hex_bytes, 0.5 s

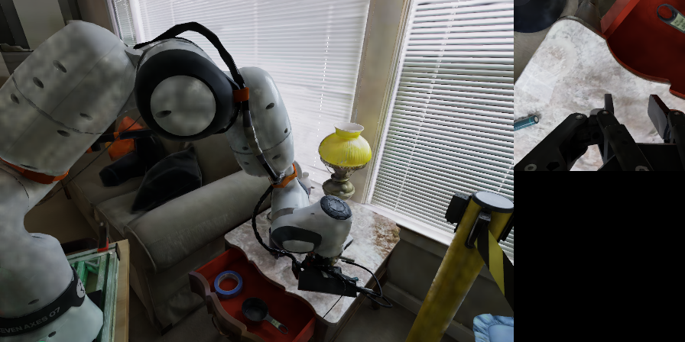R 169 644 523, 0 97 23, -99 -3 14, 40. Camera 728, 0 45 89, 100 0 0

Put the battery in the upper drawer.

68662F82B912806C528DA
